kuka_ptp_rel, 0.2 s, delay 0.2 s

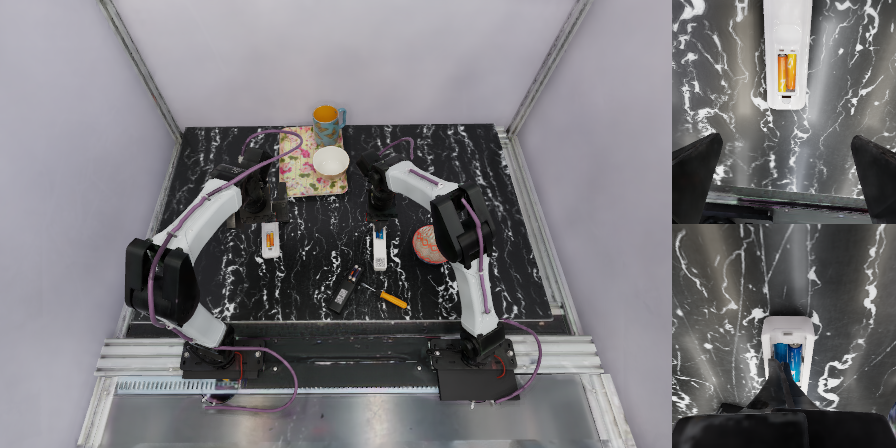R joints 29 125 96 -55 3 31, 352 -94 33, 11 -1 -99, -4 -100 0, 0. L joints -18 90 73 -55 -9 -24, 307 218 136, 34 5 -94, 13 -99 0, 100. Camera -176 14 958, 50 1 -86, 0 -100 -1

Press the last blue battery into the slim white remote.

R: PTP_REL {A1 0.38, A2 -3.85, A3 1.40, A4 -3.48, A5 0.82, A6 0.30}
R: GRIP(40.7)
L: GRIP(100.5)
